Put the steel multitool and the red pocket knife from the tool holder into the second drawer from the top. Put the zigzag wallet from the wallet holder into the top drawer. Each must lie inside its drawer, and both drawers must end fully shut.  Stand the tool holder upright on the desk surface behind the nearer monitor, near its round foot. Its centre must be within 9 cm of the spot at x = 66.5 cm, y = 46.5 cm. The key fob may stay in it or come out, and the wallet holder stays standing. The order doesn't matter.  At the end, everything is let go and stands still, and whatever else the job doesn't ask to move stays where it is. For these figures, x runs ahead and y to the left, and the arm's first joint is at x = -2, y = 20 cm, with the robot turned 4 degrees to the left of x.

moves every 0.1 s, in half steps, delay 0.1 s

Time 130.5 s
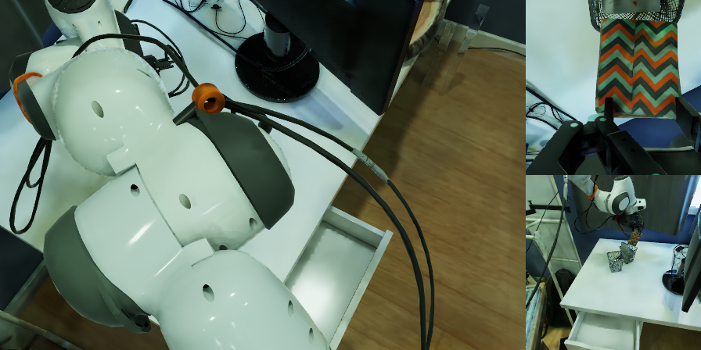C564 R432716418485590542405498469059e488615294

R499500511
R501504508
R500506506
R499506504
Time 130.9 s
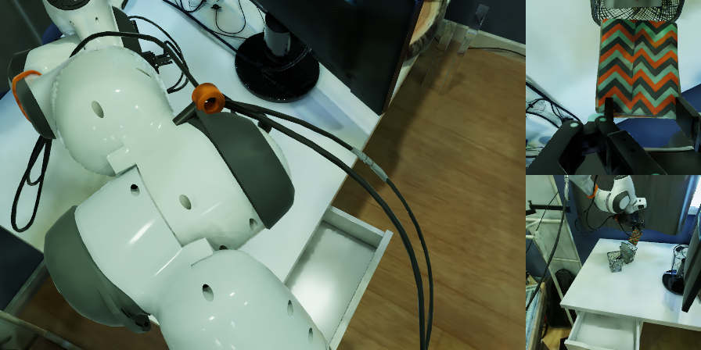C564 R431715419485589542405499468059e488615294

R499504504
hold
hold
hold
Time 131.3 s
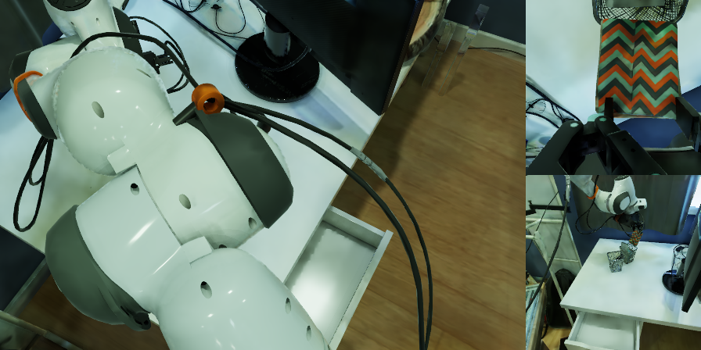C564 R432716419485589542405500468059e487616295

hold
hold
hold
R530500496495514504490
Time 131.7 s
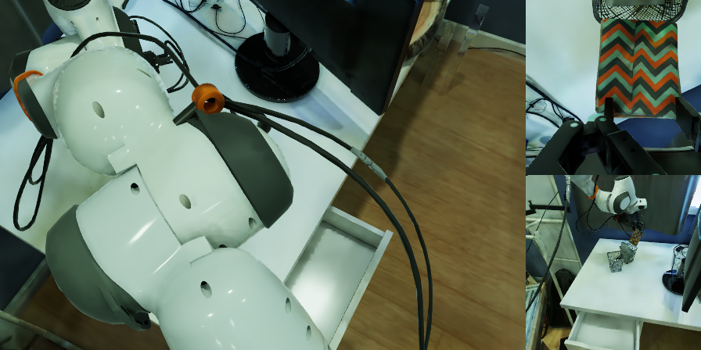C564 R432716419485589542405499469059e488616295

R560500496493528504490
R607500493488546508490
R642498487484558510490
R672496477480570515490
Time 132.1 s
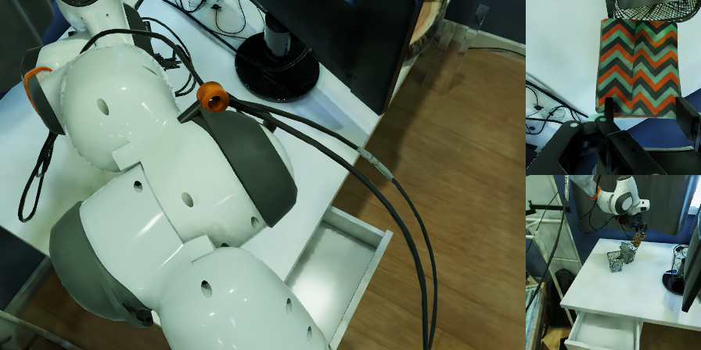C564 R443717422491590542401496487059e489615295

R685490466477578519490
R690492449477576519490
R687496436477574520490
R678508414481564519490
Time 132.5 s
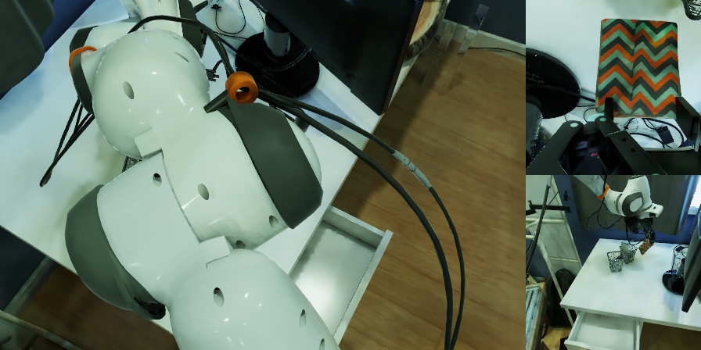C564 R471718422501593536404491526059e495610295

R672516396483556519490
R661526377486544515490
R651528368490536514490
R647530361494530513490
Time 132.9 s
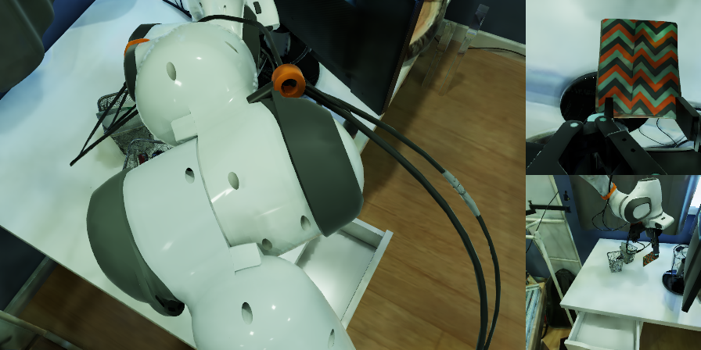C564 R498723411504596527414490550059e502603293

R643530358496526512490
R643530358498524511490
R644528359498522511490
R643526362498520511490
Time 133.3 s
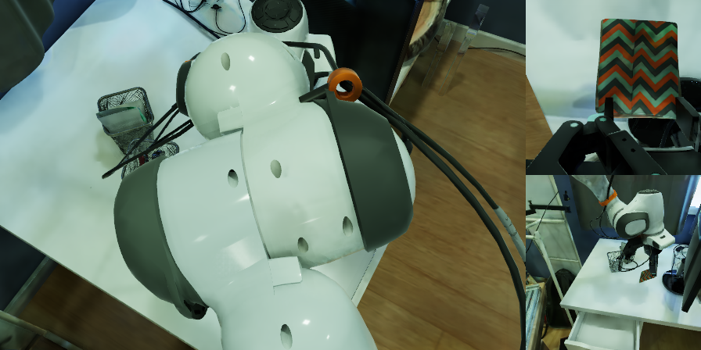C564 R521731394506597523423490563059e509597290

R641526363499518511490
R635526363499522511490
R632530361499524511490
R619536353498532511490
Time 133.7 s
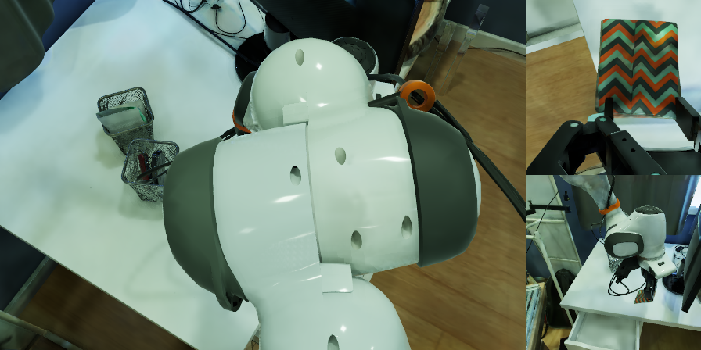C564 R544738377505598519432490573059e519594289

R609540348496538512490
R586550337494550513490
R566556329489560512490
R531562331487568513490
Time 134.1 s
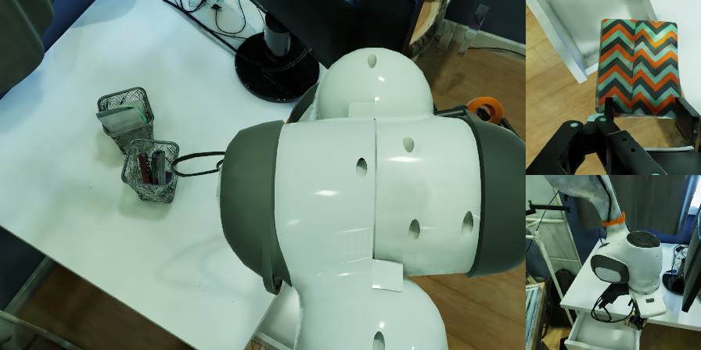C564 R560748355502599512454490588059e527593290

R505566336486572513490
R476580356484572516490
R460594372483570519490
R445608409487556524490
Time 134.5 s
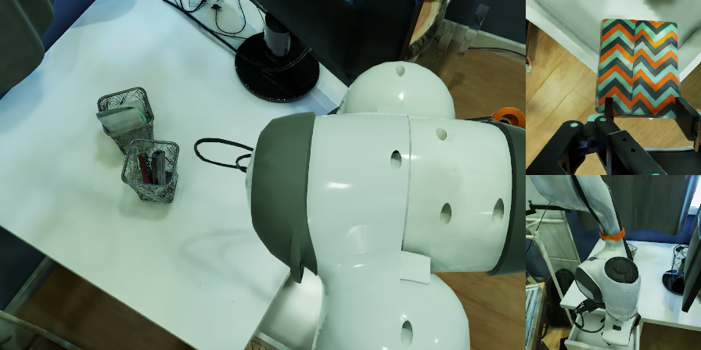C564 R557759335493600504488496599059e533596293

R438618437489544529490
R433620477495528534490
R428622506500516536490
R431614520502508535490
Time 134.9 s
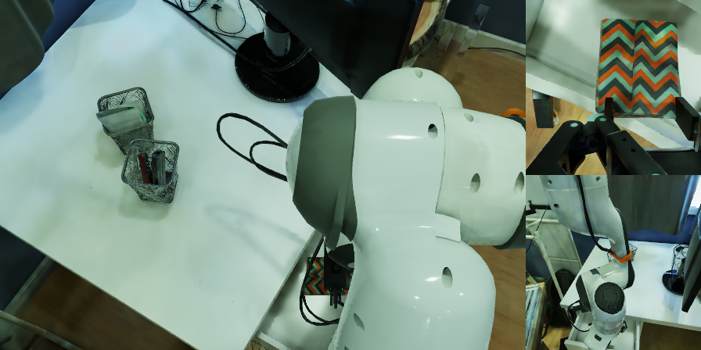C564 R546775328477597501507501600059e541606301

R434606525505504532490
R446588521505502526490
R457574515505500520490
R471560508505500513490
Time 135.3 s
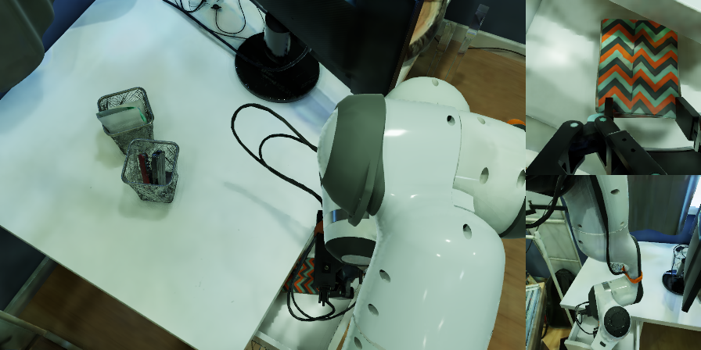C564 R536788332462592502508502600059e547619309

R480552505503502509490
R489546499504502505490
R497544497
R502530493503500501529
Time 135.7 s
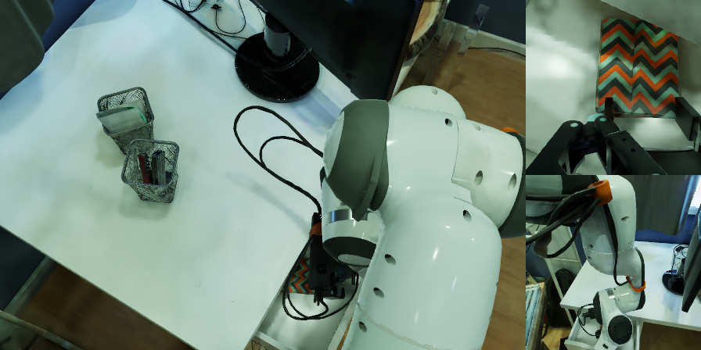C564 R533795334458591502508501600059e549627312

R503518490502500499529
R505508490502500499529
R504502488502500499522
R504500486502500499513
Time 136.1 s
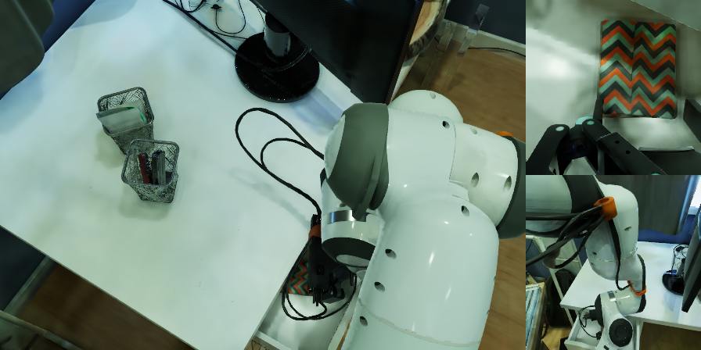C564 R533798334458591502508501600084e550629313

R504500486
R504500486
R504498486
R502498489
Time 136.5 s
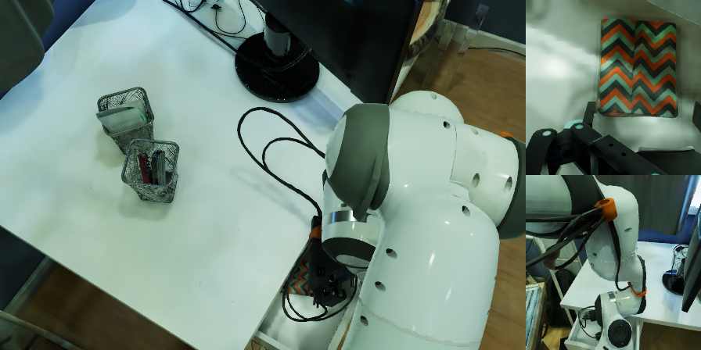C564 R533798334458591503508500600088e550630313

R501496491
R501496496
R499496498
R500496500
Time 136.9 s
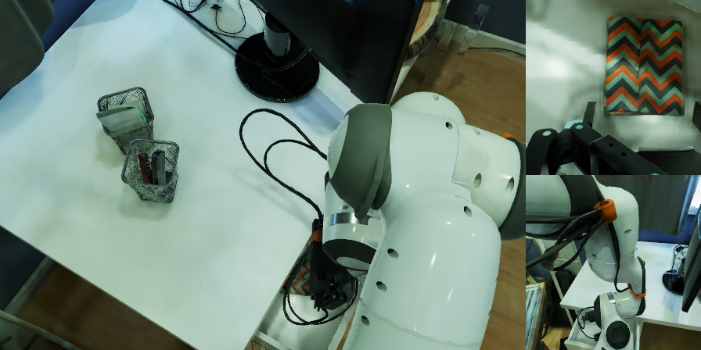C564 R533798332458590503508501600088e550630313

R500496500
R500496500
R500496500
R501496502
R501496502
R501496502
R500496500
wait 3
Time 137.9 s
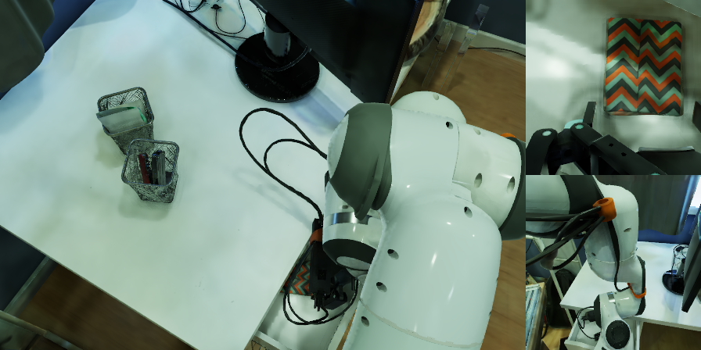C564 R533798332458590503508500600088e550629312

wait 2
R509470497508496493500
R516438492518492485500
R523408488524488479500
R527386486528484478500
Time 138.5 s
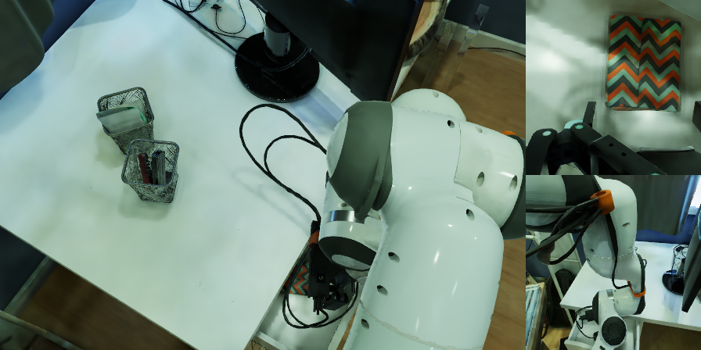C564 R535795332462592506506496600088e550626311

R535386484531480481500
R541392484534476482500
R557418476540468486500
R569438472543462489500
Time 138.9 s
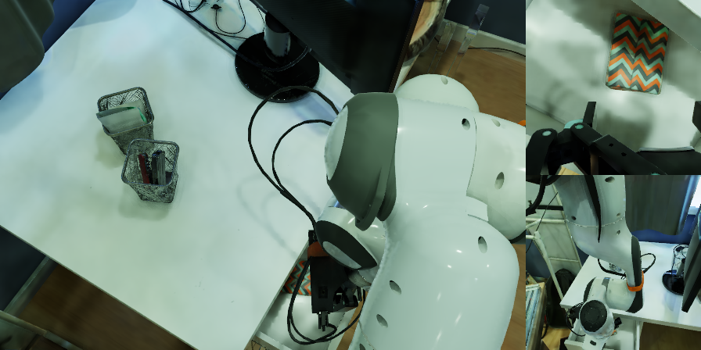C564 R539780329472594517495481598088e548613305

R579470471547456496500
R581492470547452501500
R585512471547450503500
R589524469548446505500
